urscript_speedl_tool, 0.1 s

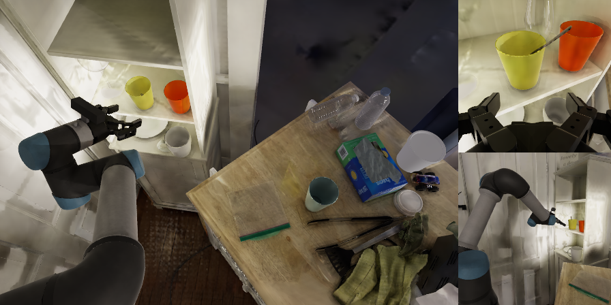R -299 771 517, 48 52 71, 83 -1 -56, 85. Camera 997, 0 89 45, 100 0 0

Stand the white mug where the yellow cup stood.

speedl(in_tool([-0.234, 0.130, 0.081, 0.17, -0.11, -0.20]), a=5)
rq_move(10)
